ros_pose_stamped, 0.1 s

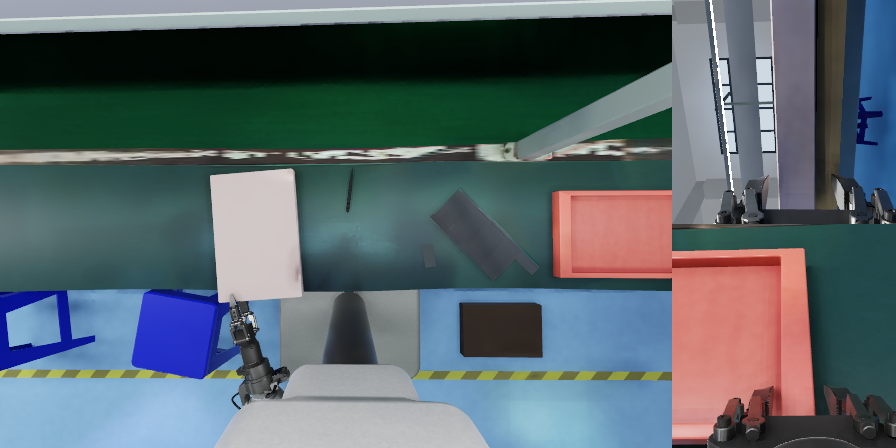R 214 -824 24, 58 0 -82, 0 -100 0, 47. L 136 286 12, 97 26 -1, -1 0 -100, 58. Camera 296 0 849, 2 4 -100, -1 -100 -4
right_pose: {position: {x: 0.2136, y: -0.8235, z: 0.0244}, orientation: {x: -0.953, y: 0.001, z: -0.302, w: 0.001}}
right_gripper: {position: 0.0470}
left_pose: {position: {x: 0.1356, y: 0.2856, z: 0.0124}, orientation: {x: -0.564, y: 0.432, z: -0.428, w: 0.559}}
left_gripper: {position: 0.0576}

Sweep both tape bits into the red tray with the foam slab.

right_pose: {position: {x: 0.2137, y: -0.8235, z: 0.0244}, orientation: {x: -0.953, y: 0.001, z: -0.302, w: 0.001}}
right_gripper: {position: 0.0400}
left_pose: {position: {x: 0.1357, y: 0.2857, z: 0.0124}, orientation: {x: -0.564, y: 0.431, z: -0.428, w: 0.559}}
left_gripper: {position: 0.0402}
